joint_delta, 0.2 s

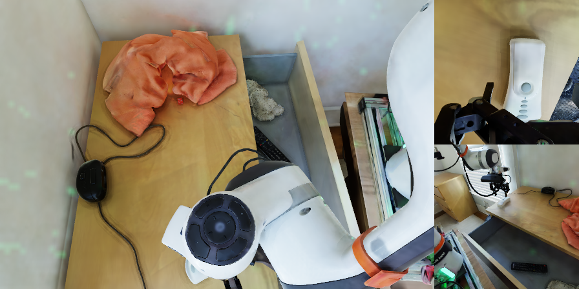R joints 11 18 15 -130 -9 146 8, 476 236 73, -2 -1 -100, -41 91 0, 85. Camera 483 290 695, 4 -45 -89, -100 -8 0

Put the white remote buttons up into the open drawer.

R507504493507491500509500
